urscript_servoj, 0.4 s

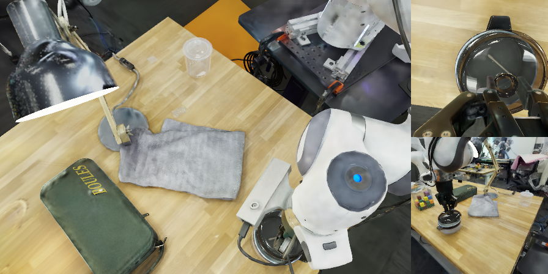R joints 26 40 7 -101 -6 141 -75, 560 354 115, 0 0 -100, -94 -33 0, 31. Camera 768 338 786, -26 -37 -89, -82 58 0
servoj([0.4478, 0.6961, 0.1255, -1.7620, -0.1077, 2.4574, -1.3051])
rq_move(166)

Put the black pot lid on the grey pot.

servoj([0.4539, 0.7347, 0.1205, -1.7305, -0.1107, 2.4632, -1.3025])
rq_move(254)
